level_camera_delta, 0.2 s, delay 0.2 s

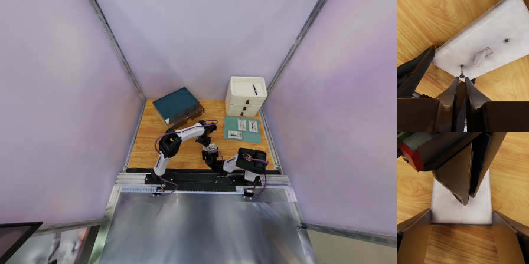R 71 927 371, -24 32 92, 97 -1 26, 70. L 64 900 394, 0 100 -3, 50 3 87, 5. Camera 954, 0 86 50, 100 0 0

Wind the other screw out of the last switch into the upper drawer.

R500500500500500500486 L498481501503498502495
